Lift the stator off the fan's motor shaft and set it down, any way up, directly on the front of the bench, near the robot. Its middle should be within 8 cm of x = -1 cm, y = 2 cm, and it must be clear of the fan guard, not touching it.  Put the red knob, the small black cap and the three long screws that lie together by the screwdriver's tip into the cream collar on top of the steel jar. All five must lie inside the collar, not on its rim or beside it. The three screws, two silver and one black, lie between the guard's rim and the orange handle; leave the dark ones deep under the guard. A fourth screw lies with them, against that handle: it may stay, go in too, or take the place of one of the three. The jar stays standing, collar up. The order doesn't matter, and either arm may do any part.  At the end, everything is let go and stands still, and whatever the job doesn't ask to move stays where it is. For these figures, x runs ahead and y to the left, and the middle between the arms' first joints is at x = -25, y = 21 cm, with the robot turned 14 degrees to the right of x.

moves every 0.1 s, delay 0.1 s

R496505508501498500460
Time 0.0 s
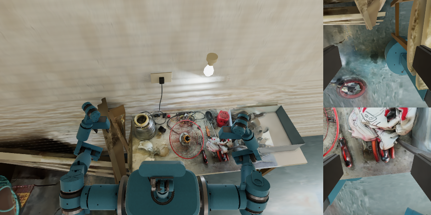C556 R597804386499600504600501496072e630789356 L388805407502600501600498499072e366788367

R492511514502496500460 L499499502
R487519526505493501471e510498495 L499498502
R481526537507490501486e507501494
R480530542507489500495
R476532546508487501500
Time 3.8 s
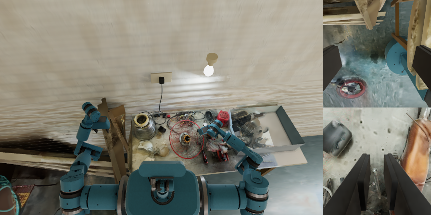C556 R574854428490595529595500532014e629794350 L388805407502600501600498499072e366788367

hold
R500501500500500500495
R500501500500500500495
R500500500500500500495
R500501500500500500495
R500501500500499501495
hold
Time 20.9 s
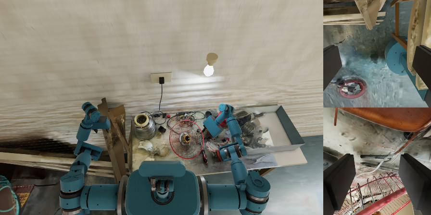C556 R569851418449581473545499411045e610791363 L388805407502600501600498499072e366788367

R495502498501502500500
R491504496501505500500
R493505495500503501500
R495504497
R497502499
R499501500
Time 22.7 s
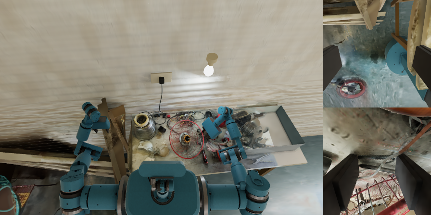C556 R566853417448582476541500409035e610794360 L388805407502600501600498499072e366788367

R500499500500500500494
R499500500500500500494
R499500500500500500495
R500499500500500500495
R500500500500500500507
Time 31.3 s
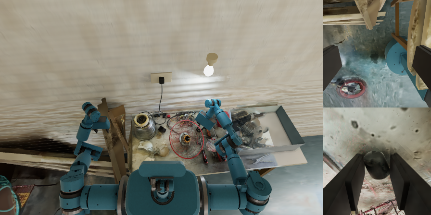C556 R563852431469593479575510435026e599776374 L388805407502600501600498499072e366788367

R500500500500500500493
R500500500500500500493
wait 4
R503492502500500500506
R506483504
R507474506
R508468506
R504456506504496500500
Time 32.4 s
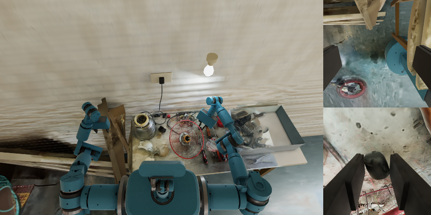C556 R566843432470593479576509435026e602773374 L388805407502600501600498499072e366788367

R500447505508493501500
R491446502517485502500
R483448500524477502500
R469456497525476502500e504516492
R457463497524477502500e489517495
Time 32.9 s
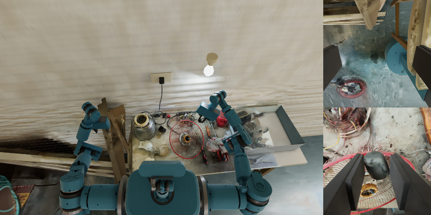C556 R557813433471596504592529473026e609773373 L388805407502600501600498499072e366788367

R446474497520481503500
R441483496517483502500
R439489496515485501500
R438492496513487501500e463511499
R438493496513487501500e459512497
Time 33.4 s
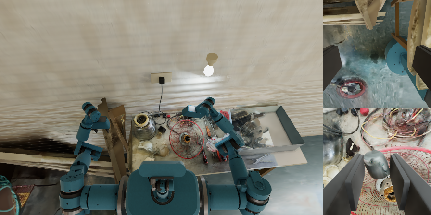C556 R528806433465591523594534509026e599778372 L388805407502600501600498499072e366788367

R435493494513486502500
R437493496513486502500
R438493496513487501500
R439493496513487501500
R438493495513487501500
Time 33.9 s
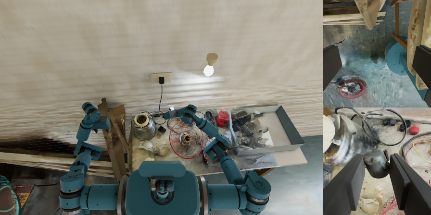C556 R494801432455582535586530541026e581780371 L388805407502600501600498499072e366788367

R439493495513487501500e467499495
R441493496513487501506
R452495496510490501500
R463497497507493501506
R500500500500500500500
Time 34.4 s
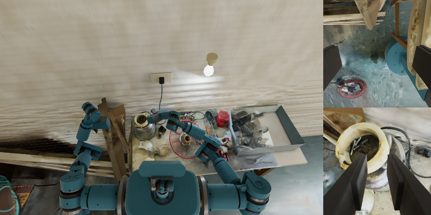C556 R466799431446573541575521562019e567779369 L388805407502600501600498499072e366788367

R500500500500500500506
R490499501
R496500498501499500506
hold
R500500501500500500506
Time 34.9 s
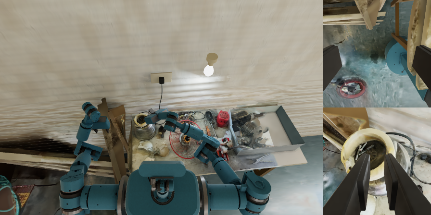C556 R466798431446572542575520563013e566779369 L388805407502600501600498499072e366788367

hold
R500500500500500500506
hold
R500500500500500500506
hold
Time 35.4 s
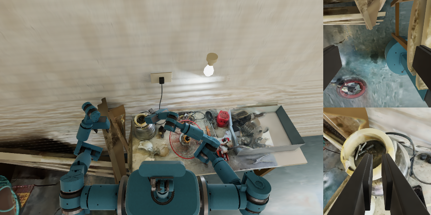C556 R466798431446572542575520563007e566779369 L388805407502600501600498499072e366788367

R500500500500500500506
hold
R500500500500500500506
hold
R500500500500500500506
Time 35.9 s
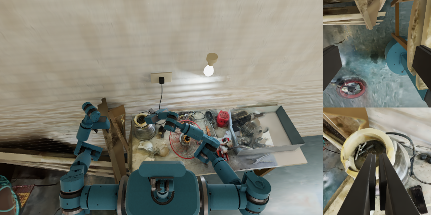C556 R466798431446572542575520563001e566779369 L388805407502600501600498499072e366788367

hold
R500500500500500500506
hold
hold
R510501502499501499540 L510500500500498500469
R519503505499502498540 L520500499500497499469
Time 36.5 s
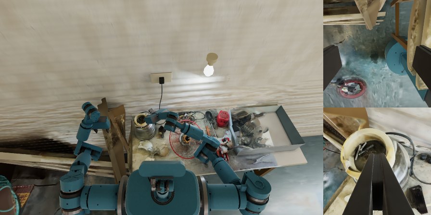C556 R468799432447574542576519562019e569779370 L391805407502600501600498502053e371788368

R535505510500505497539 L538498499500495498481e517498507
R548506512499506495523 L552497499500492498495e525497510
R557507514499506494508 L559497500500491498500
R561507516499507494500 L564497500500491498500
R562508516499508494500 L567499501501492497500e540495509
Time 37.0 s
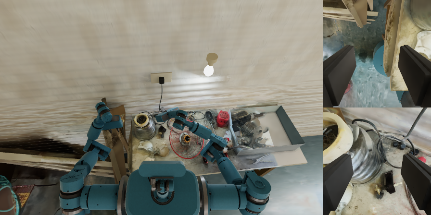C556 R493802437459579546583512554051e580781371 L417804406505600501598495517043e385787371

R562508515499508494500 L567500503501492497500e533492508
R562508516499507494500 L563502505500493499500
R562508516499507494500e525508495 L565502506500494498500
R557507514499507495500e520508494 L565504508500494498500
R550506512499506496500 L564506511500494498500e529481508
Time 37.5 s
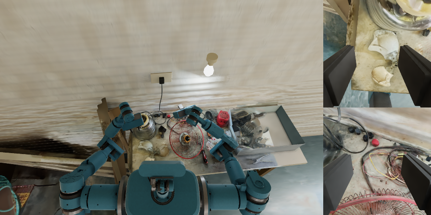C556 R526806444474583548591504542051e595783370 L452806409509600503594491532042e406783374

R536505509499504496500 L563508512500494499500e524478509
R523503506499503498500 L560510512500495500500
R511501503 L552517510500496499500
R503500501 L543523508500497499500
Re496504498 L530533505500498499500e506497500
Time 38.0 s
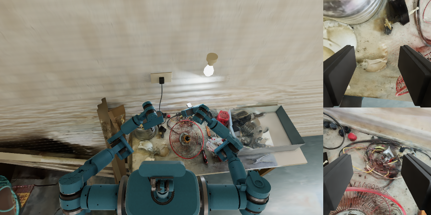C556 R537807447479585549593501537051e601783369 L484815415511599505590488541042e421777375

Re495505498 L518540504e497503500
L508543504
L504545502
L503534500
L502523499
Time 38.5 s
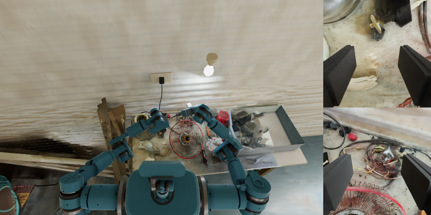C556 R537807447479585549593502538051e600784369 L489836416511599504590488542042e422780373

L501511500
L500503500
hold
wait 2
L503509501500502499495
L506519502500505498495
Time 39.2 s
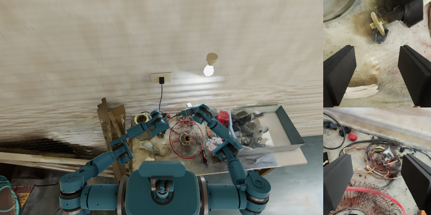C556 R537807447479585549593502538051e600784369 L489839417512599504591487541040e422782372

L504523502499504499500
L504524502499503499500
L503521502
L501518501
L500510500
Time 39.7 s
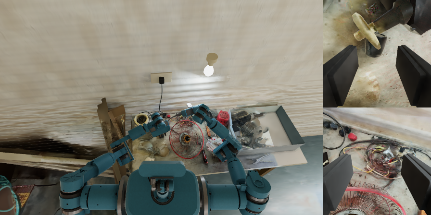C556 R537807447479585549593502538051e600784369 L491851418514599503592486536038e423784370

L500502500
hold
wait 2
L500503501
L500506502
L499505501
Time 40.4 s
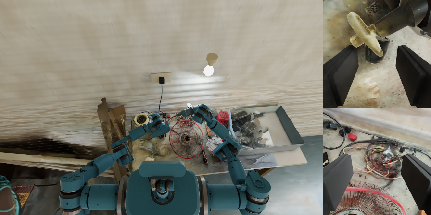C556 R537807447479585549593502538051e600784369 L491852419514599503592486536038e423785370

L499504501
L500503501
hold
L500501500500500500479
L500500500500500500479
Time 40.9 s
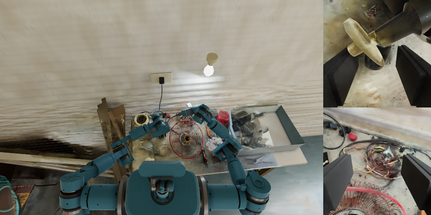C556 R537807447479585549593502538051e600784369 L491854419514599503592486536024e423785370

L500500500500500500490
hold
hold
hold
L500500500500500500506
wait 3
L500498497
L499497493
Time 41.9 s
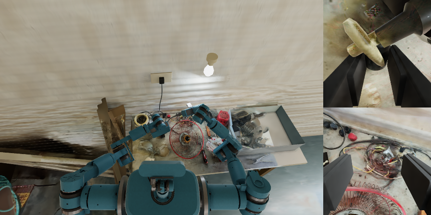C556 R537807447479585549593502538051e600784369 L491853418514599503592486536021e423785370

L498493493
L497489493
L497483496
L496479498
L495469499
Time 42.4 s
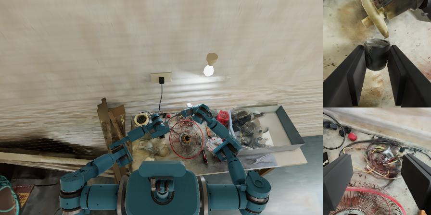C556 R537807447479585549593502538051e600784369 L490846415514599503592486536021e421785370

L494459499
L493454500500501501500
L493452501
L492445501500502502500
L491440501500503503500
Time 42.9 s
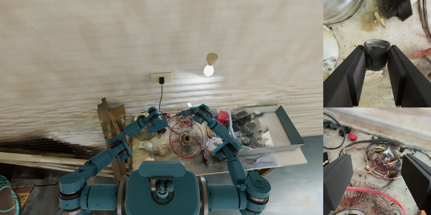C556 R537807447479585549593502538051e600784369 L485821415511599502593489534021e419775376

L483441507500503504500
L475444512500504504500e489453519
L461463520500504505500e476462518
L449481528500503505500
L454492525499502504500
